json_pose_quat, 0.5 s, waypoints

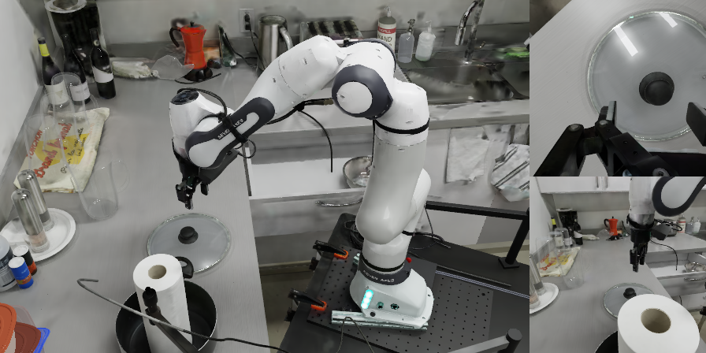R 535 25 169, 0 -1 -100, 13 99 -1, 70. Camera -77 952 1165, 31 -71 -64, -92 -40 0
{"arm": {"position": [0.535, 0.025, 0.169], "rotation": [0.001, -0.065, -0.998, 0.004], "gripper": 0.070}}

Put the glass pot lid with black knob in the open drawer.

{"arm": {"position": [0.557, 0.051, 0.146], "rotation": [0.001, -0.050, -0.999, 0.000]}}
